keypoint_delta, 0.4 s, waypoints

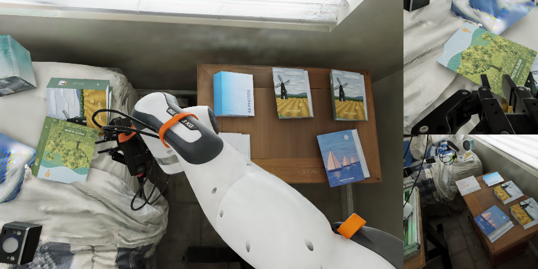R -216 775 87, -86 49 -13, -28 -26 93, 22. Camera 876, 8 98 16, 100 -8 0

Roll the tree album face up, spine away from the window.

R520522551483456485510517471
